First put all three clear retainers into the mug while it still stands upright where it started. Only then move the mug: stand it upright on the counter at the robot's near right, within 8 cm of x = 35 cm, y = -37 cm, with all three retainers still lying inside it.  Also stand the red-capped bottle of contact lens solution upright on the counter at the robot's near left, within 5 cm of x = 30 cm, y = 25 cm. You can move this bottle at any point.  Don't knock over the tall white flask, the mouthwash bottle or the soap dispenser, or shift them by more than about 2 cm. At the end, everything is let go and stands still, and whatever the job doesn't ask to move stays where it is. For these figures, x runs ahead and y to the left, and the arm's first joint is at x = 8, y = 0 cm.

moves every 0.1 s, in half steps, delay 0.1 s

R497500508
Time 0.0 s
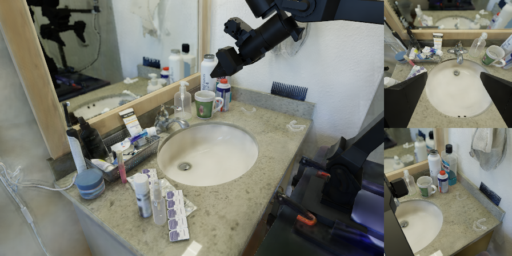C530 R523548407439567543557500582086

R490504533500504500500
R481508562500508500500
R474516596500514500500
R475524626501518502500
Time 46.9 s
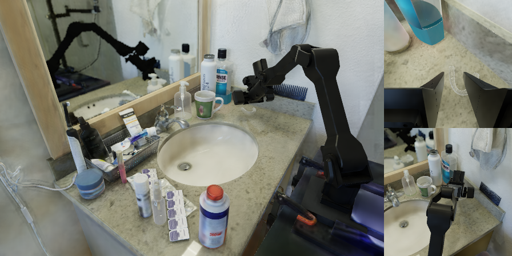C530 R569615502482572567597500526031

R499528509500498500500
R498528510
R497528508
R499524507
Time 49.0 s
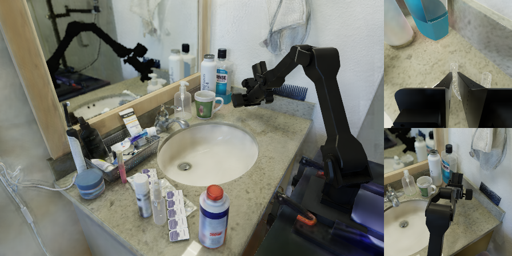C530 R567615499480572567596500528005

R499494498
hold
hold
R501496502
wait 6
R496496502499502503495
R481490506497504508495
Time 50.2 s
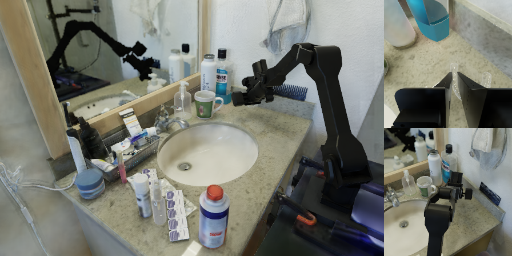C530 R567614498480572567596500528005

R463480509496508515495
R444470511492512523495
R430462510488514529495
R417456509486516534495
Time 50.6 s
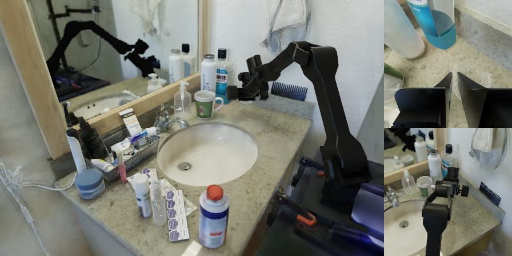C530 R559609500477572566597512521005

R410448503485518537495
R405444497482520538495
R404442489479520537495
R404440484479520537495
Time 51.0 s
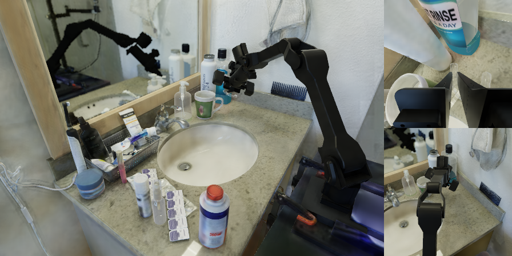C530 R541598501468572562592538505005

R410444477478520535495
R418448472478518531495
R431452471481516528495
R443462474483514522495
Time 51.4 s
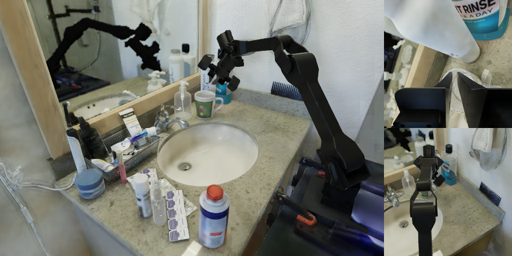C530 R523587496460572557581557485005

R459474480486510517495
R477488486491506508495
R491498493
hold
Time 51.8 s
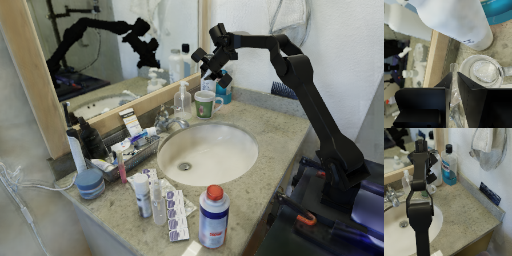C530 R516582492456572554574563476005

hold
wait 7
R498512501497500499508
R498522501
R498528501497500499500
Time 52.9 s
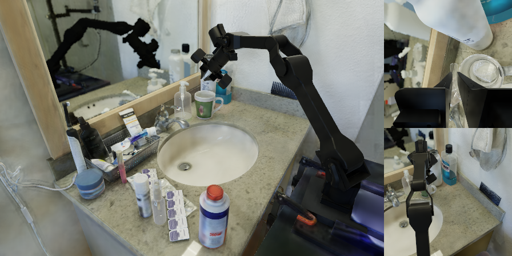C530 R516584492456573553574562475005

R501532502497500497500
R501532502495500498500
R501530502
R501528502497500497500
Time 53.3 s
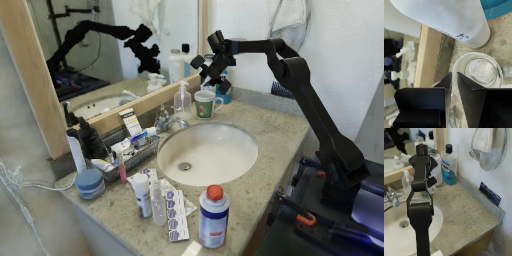C530 R516590493458575551575561473006

R498520501
R501520502497500499500
R500524500496500500500
R498530501495500498500
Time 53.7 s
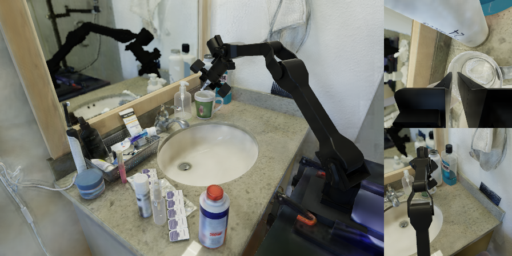C530 R516595493459576550576559472006

R501532502494500496500
R498528501
R498526501495500498500
R501524502
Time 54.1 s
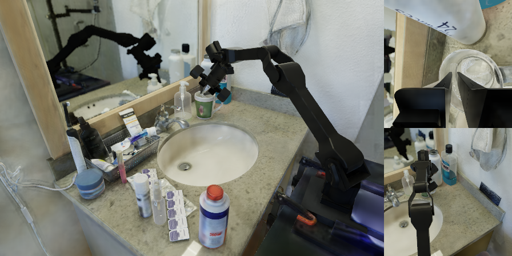C530 R516601493460579547577557470006

R499514503
R500510500
R500506500500500500514
R500502500500500500510
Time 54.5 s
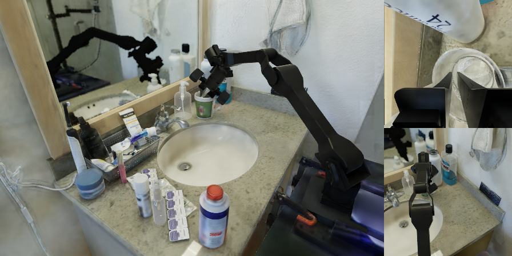C530 R516604493461580546577556469009

hold
hold
hold
hold
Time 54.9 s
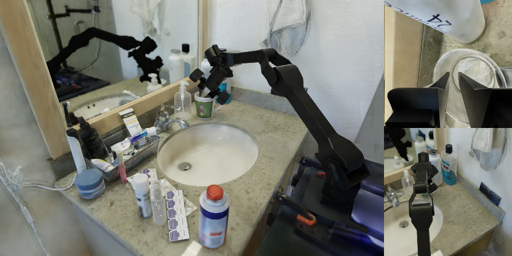C530 R516604493460580546577556469014

hold
R507492495
R509482490
R510472487
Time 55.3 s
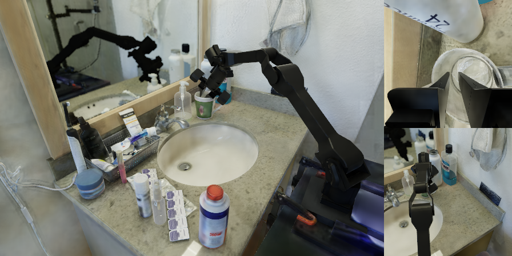C530 R517604492461580545577556469014

R508474488
R508476488500500500516
R508476488500500500516
R510474487500500500505
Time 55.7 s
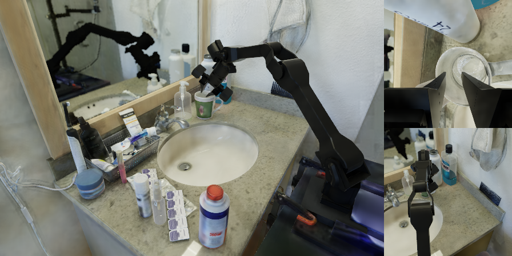C530 R518599490461580546577556469028

R510472487
R509474485
R505484491
R501492497
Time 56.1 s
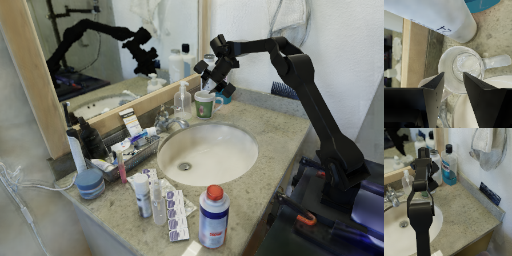C530 R520594488461580546577556469030

hold
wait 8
R499500498502498499500
R499502498503494497500
R499502498504488494500
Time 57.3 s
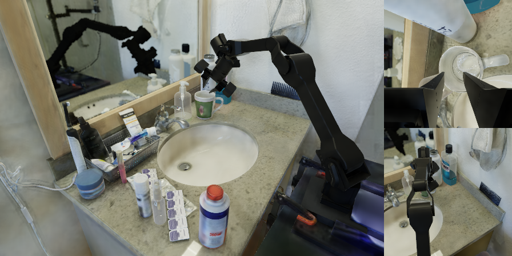C530 R521593488461580546577556470030

R498502494507480491500
R498504494510474487500
R499506492512470486500
R499504492513468486500
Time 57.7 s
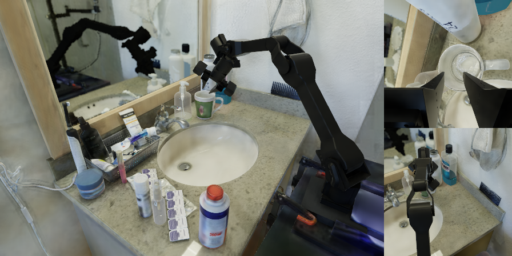C530 R520593487459580544584551485030

R498506490514462483500
R498504490518458481500
R498504490520456481500
R497506488520456481500
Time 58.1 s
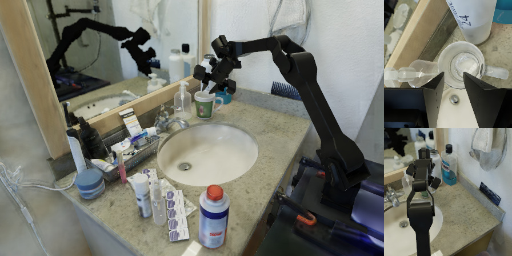C530 R519594485456580541590542514030

R498506490520454481500
R495506489523454482500
R497504488523454482500
R497504488523454482500
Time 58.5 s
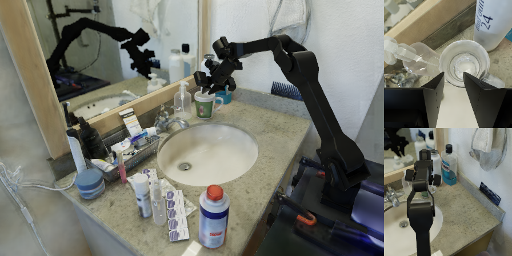C530 R519595483453580538584527547030

R497502488522454484500
R497504488522458484500
R498502490520462485500
R499502492519464488500
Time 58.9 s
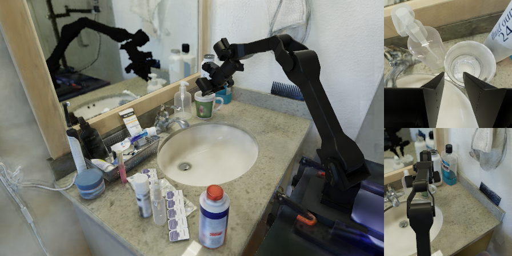C530 R518596481451580535567509574030

R499502492518468490500
R499504492516472491500
R499502494512478493500
R498500494508484494500
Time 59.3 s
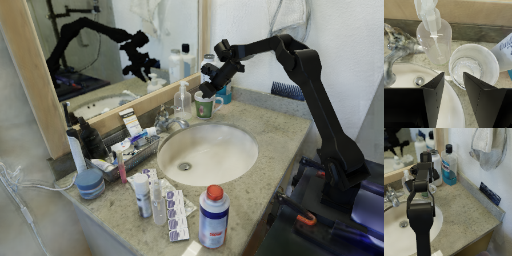C530 R518596479449579532550497587030

R498502496505490496500
R499502498
hold
hold
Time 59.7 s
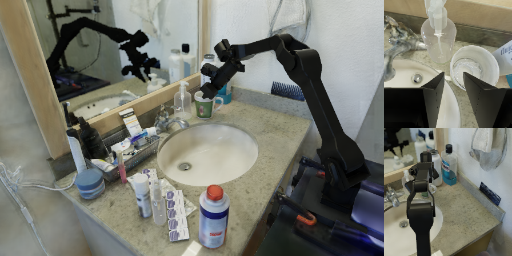C530 R518596479448579532544493589030

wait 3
R493510503
R488518507
R483524507
R483522507
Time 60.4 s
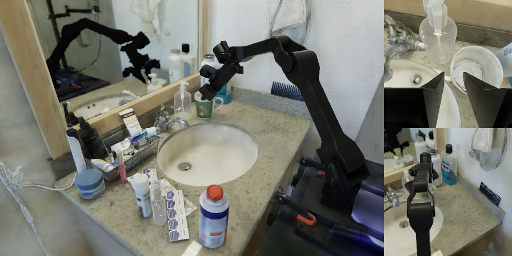C530 R516599479448580531544493590030

R487520505
R490518507
R489516505
R491512504
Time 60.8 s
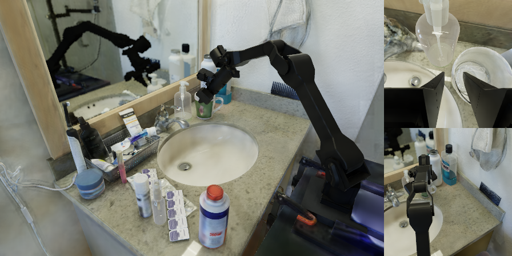C530 R513602481448579532544493590030

R496508502500500500470
R501504502500500500470
R502506499498500501485
R501504497497500499494
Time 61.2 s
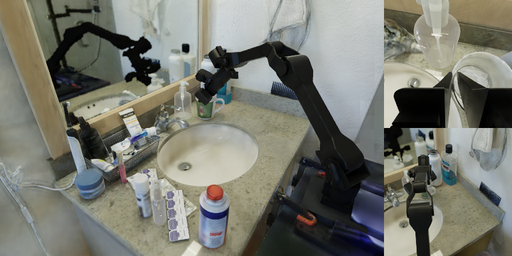C530 R512603481448579532544493590006

R501506497499500498494
R499504498500500500494
R502494495
R506480493
